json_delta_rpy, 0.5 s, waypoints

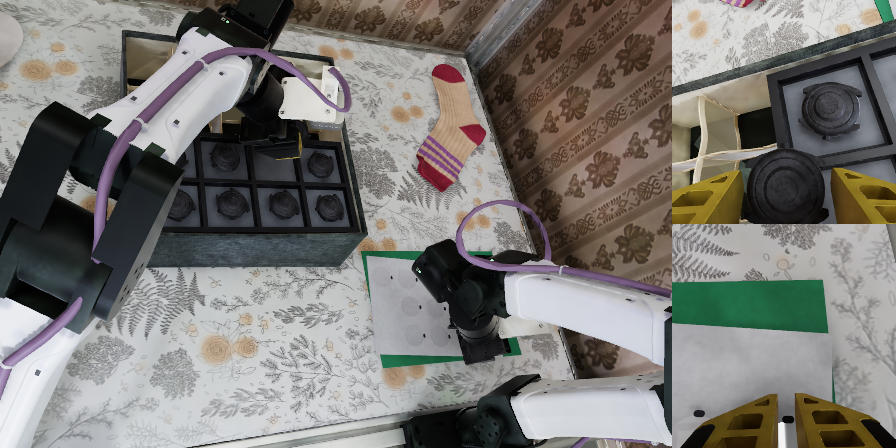R 135 -371 28, -5 -66 -75, -100 3 3, 6. L 423 -64 137, 7 -70 -71, -96 14 -24, 40. Camera 2 197 723, 39 -41 -82, -18 -91 38

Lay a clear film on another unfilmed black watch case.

{"right": {"position": {"x": 23.6, "y": 5.9, "z": 74.5}, "rotation": {"roll": -2.4, "pitch": -3.6, "yaw": 9.8}, "grip": 0.00}, "left": {"position": {"x": 46.0, "y": -58.7, "z": 70.1}, "rotation": {"roll": -10.8, "pitch": -25.4, "yaw": -5.3}, "grip": 0.27}}
